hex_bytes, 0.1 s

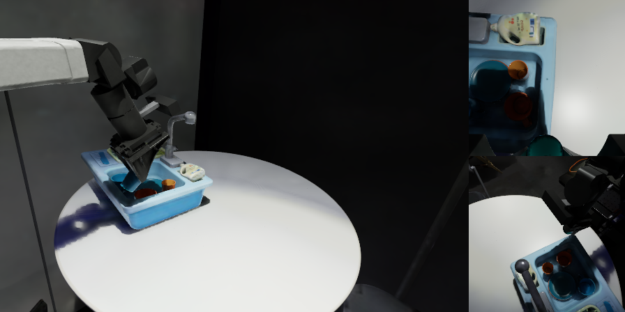R -191 254 469, 31 88 36, 74 2 -67, 38. Camera 431, 5 36 93, 99 -13 0

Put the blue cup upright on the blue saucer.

85377886E7F78997FFFE7
